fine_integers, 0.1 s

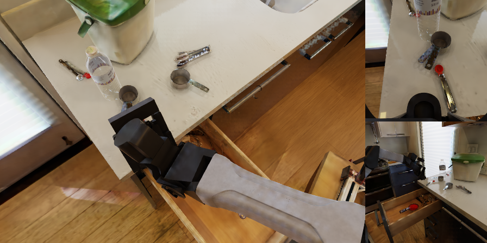R 583 169 61, 75 -9 -65, -11 -99 1, 60. Camera 370 238 615, 34 -30 -89, -64 -77 1
58338,16905,6064,28042,-1494,12874,6030

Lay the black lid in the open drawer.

54679,16386,8307,28777,1746,13588,1956
